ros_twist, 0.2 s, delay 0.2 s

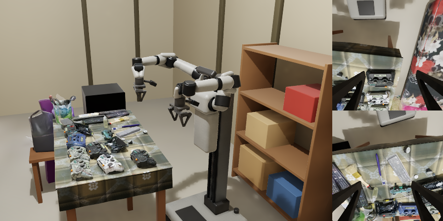R 417 -192 215, 0 0 -100, 26 97 0, 89. L 390 271 211, 0 0 -100, -1 100 0, 89. Base. Camera 1141 1561 816, -43 -83 -34, -89 46 0

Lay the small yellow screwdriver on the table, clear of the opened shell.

right_twist: {linear: {x: 0.000, y: 0.000, z: 0.000}, angular: {x: 0.00, y: 0.00, z: 0.00}}
right_gripper: {position: 0.089}
left_twist: {linear: {x: 0.000, y: 0.000, z: 0.000}, angular: {x: 0.00, y: 0.00, z: 0.00}}
left_gripper: {position: 0.089}
cmd_vel: {linear: {x: 0.050, y: 0.004}, angular: {z: 0.04}}
